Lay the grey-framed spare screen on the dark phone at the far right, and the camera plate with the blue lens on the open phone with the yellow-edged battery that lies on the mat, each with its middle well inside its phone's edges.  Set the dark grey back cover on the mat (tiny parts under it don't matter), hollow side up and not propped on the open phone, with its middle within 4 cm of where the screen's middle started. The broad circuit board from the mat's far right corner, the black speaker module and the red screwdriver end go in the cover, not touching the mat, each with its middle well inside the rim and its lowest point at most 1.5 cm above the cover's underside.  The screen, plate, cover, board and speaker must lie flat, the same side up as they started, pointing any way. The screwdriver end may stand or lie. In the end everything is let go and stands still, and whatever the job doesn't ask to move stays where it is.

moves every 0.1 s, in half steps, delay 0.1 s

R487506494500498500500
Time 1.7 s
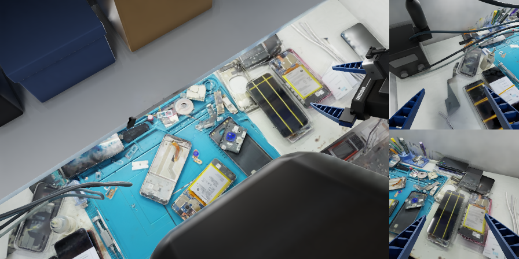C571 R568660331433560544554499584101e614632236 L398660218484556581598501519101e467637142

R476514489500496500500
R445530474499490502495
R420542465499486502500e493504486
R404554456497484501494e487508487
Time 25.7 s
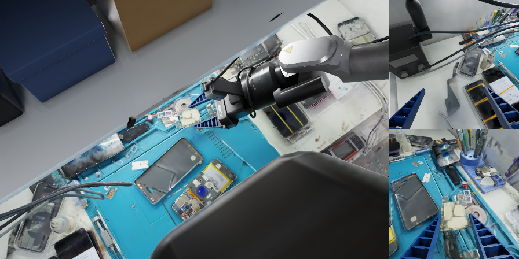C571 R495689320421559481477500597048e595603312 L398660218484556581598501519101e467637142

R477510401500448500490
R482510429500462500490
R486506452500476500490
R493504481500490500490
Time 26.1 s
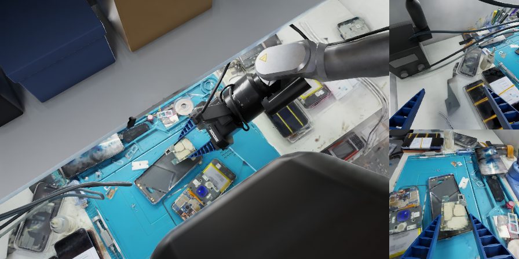C571 R491691302431559457447499585048e587605315 L398660218484556581598501519101e467637142

R497500493
hold
hold
hold
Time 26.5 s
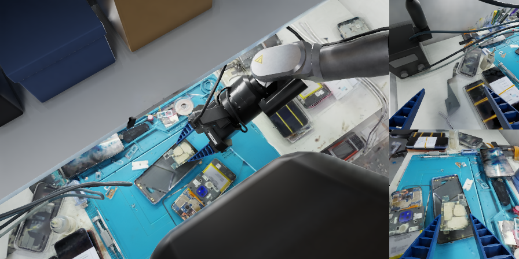C571 R491691301432559455445500583048e586606316 L398660218484556581598501519101e467637142

R501514498500496500490
R503528499
R503530499500496500490
R503526499
R500516500500498500514
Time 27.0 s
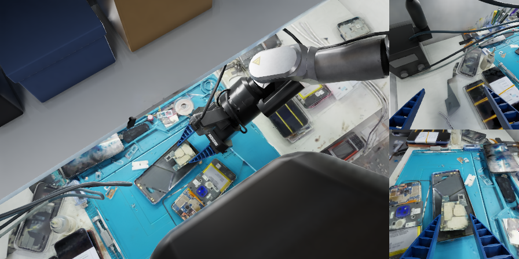C571 R492696301434559454443499582048e584609315 L398660218484556581598501519101e467637142

R499508497498498499510
R498484499500498500506
R497464501
R477460513499504502500
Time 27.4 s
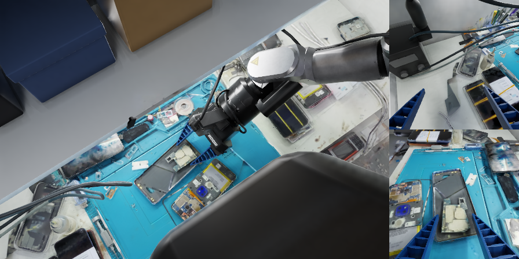C571 R491695301434559453442500581057e583610315 L398660218484556581598501519101e467637142

R457466525498506503500
R419488540497512508489
R389506552496516509489
R376510547493518510485
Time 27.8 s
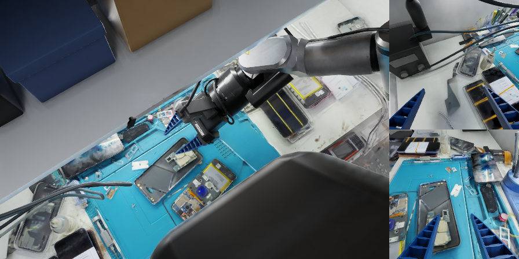C571 R480691307430556456447500585050e578610316 L398660218484556581598501519101e467637142

R376504543494520513490
R409500526496514509491
R440500515497510505495
R470500509498506503500
